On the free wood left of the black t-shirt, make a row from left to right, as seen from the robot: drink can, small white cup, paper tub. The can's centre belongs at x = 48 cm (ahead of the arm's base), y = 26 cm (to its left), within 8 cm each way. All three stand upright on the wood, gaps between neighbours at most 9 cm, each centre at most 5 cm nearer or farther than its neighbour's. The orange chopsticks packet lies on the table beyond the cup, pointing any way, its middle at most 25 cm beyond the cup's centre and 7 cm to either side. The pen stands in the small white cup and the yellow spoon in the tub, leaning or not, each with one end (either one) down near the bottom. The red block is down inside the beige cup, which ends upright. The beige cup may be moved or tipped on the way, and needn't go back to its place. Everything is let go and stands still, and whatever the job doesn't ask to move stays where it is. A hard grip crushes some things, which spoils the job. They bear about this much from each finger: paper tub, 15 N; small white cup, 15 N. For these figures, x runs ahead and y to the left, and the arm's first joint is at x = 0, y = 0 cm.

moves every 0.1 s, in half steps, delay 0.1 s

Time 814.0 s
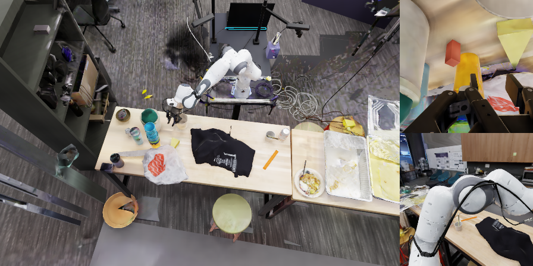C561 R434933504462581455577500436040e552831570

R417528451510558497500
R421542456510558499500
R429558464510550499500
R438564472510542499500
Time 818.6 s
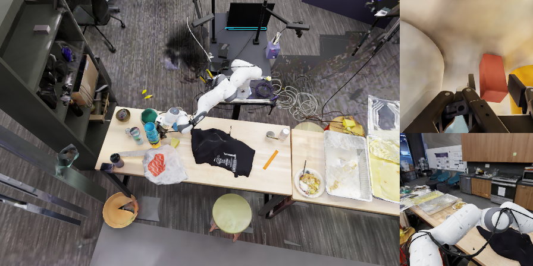C561 R409962494454588484540504408045e540872547

hold
hold
hold
R499500498500500500460
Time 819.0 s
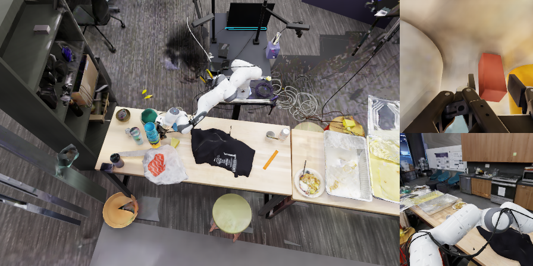C561 R409962494454588484540504409045e540872547

R500500500500500500460
R500498500500500500460
R500498500500500500469
R501498502500502500472
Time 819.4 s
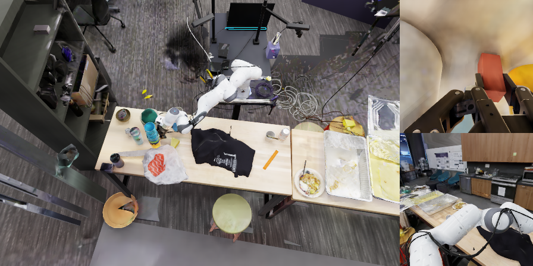C561 R409962493454588484540504409028e540872547

R501498502500502500472
R512474505500500500472
R524448510
R535422513
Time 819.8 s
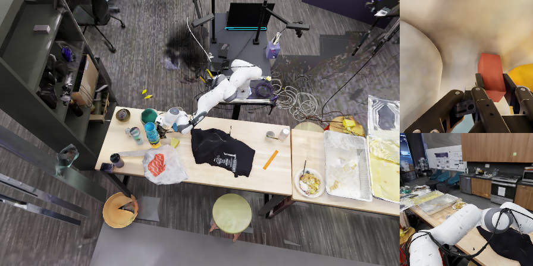C561 R408961493454587484540504408028e540871547

R549406517
R559400523
R564400527
R570406534505496495490
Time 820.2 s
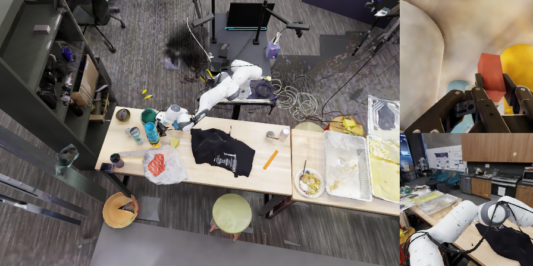C561 R410949493452586483539504408028e545864547

R574412539507492494490
R583426549509480489490
R589436558515468485490
R593454565518458482490
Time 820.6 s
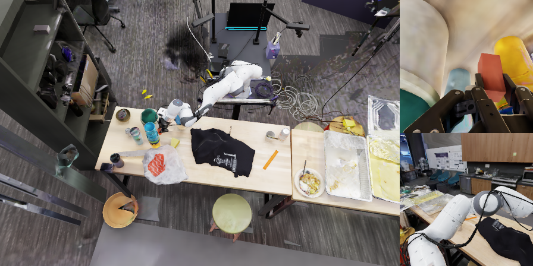C561 R416936496454587483543505410028e551853549

R596468568519452480490
R598478566519450480490
R597484562519448480490
R598488557517446480490
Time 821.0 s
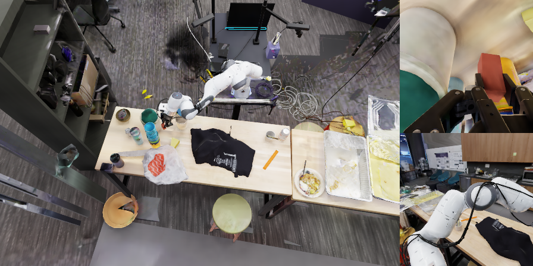C561 R425931504465592484561510421028e554842555

R597488555517444480490
R596486554515444481490
R596486552515444479490
R595486550515444479490
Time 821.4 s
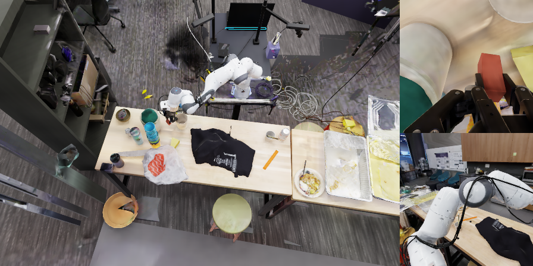C561 R435929513479597487581510442028e556835561

R593488548515444481490
R588490546513446482490
R580494540512452484490
R574496533509458487490
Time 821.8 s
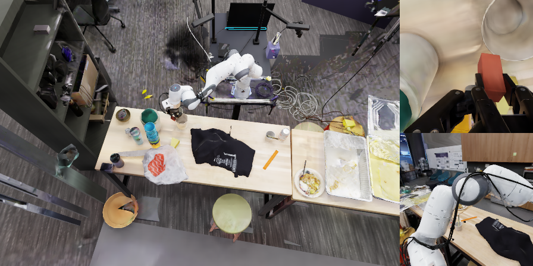C561 R443928519489599492592507461028e558830566

R558498521504470491490
R552500516502474491490
R549500513502476493490
R548500513504476493490
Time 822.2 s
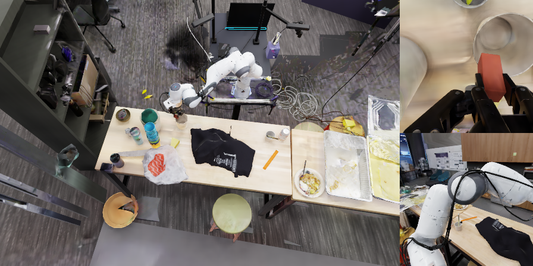C561 R448928523495600496597504475028e559828568

R548500513502478493490
R547500512502478493490
R545500512502480493490
R545498510502480493490
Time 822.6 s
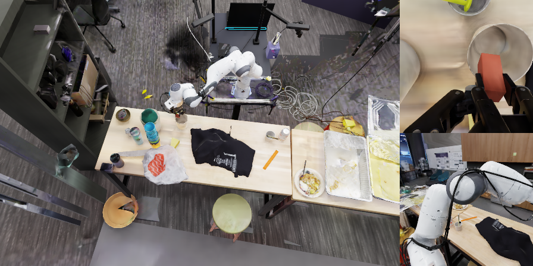C561 R451928525497600498598502481028e559827569

R540498507501484496490
R534498503499488496490
R532498501497490497490
R529498500497490497490
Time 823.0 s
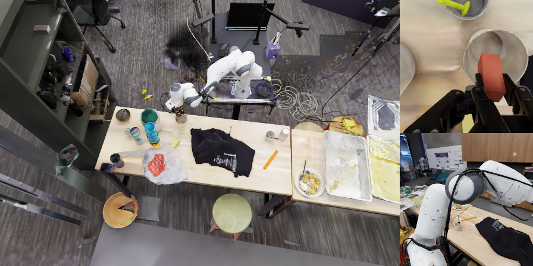C561 R452928526499600499599501485028e559827570

R529498500497490497490
R527498501498492499490
R523496502498494499490
R516496499
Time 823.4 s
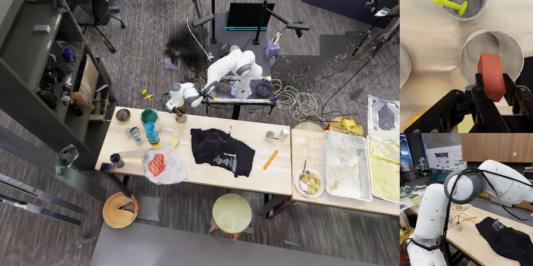C561 R454928526500600499599500487028e560826571

R508498500
hold
R494504500
R491504498
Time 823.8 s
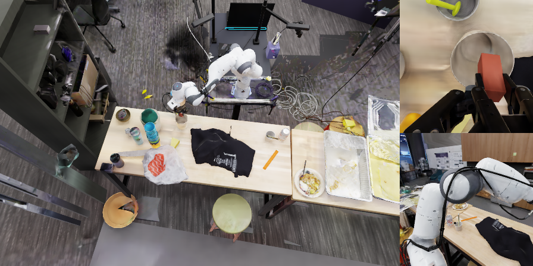C561 R457927526501600498599499489028e561824573

R491504498
R493502498
R493502498
R494502500
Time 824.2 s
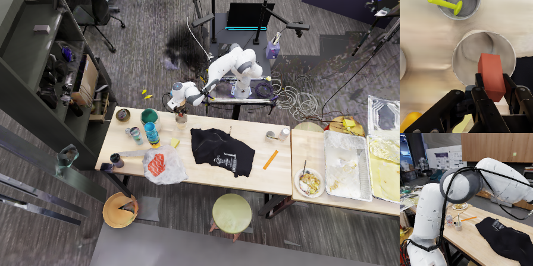C561 R457928526500600498599500489028e561824573

R496502499
R496502499
R496502499
R497528503
R498552507504500501490
R500574506
R499586504
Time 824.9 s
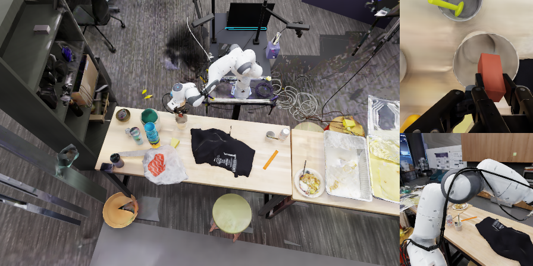C561 R456932527499600500599501489028e560826571

R498584501
R497574497
R497562497495502497490
R496548495493502498490
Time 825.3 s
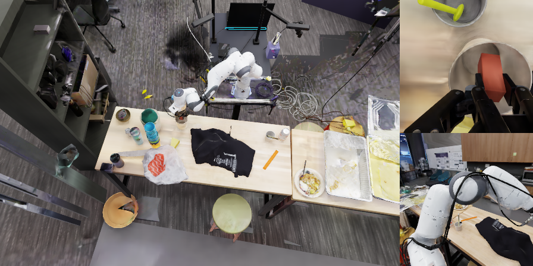C561 R457943527499600502599502490028e559829567

R496538495493502498490
R498530494493502498490
R499524496493502498490
R499522496493502498490
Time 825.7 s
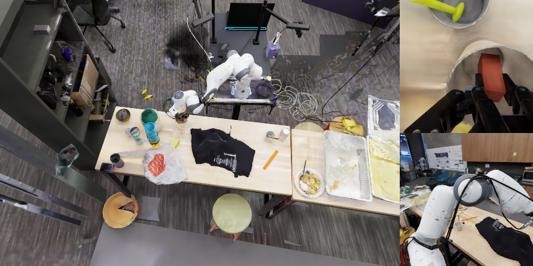C561 R456948527499600502599502489028e557831565

R499522496493502496490
R499522496493500496490
R498524494493500498490
R498518494493502498490
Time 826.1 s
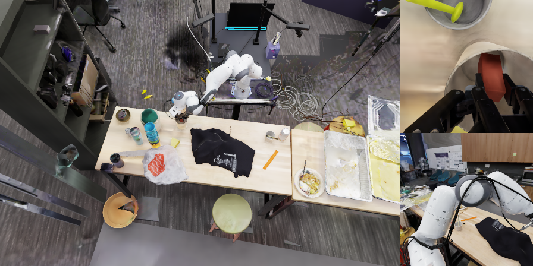C561 R456951527499600502599501490028e556832564

R500512494493502498490
R500508494493502498490
R498504494493502498490
R498504494493502498490
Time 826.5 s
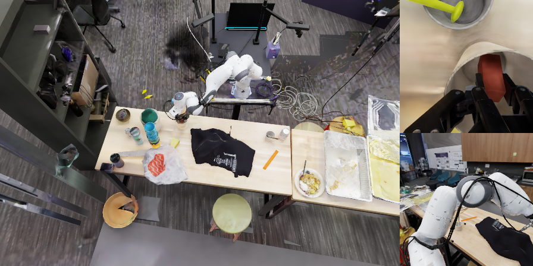C561 R456952527499600502599501490028e556833564

R498504494493502498490
R499504496
hold
hold
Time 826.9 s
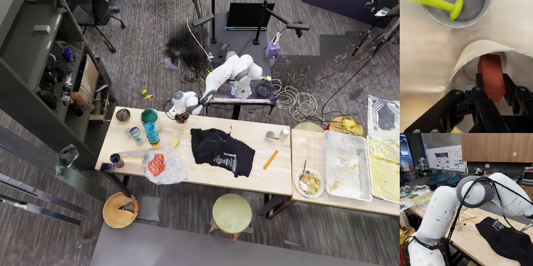C561 R456953527500600500599500489028e556833564

hold
hold
hold
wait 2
R500500500502500499514
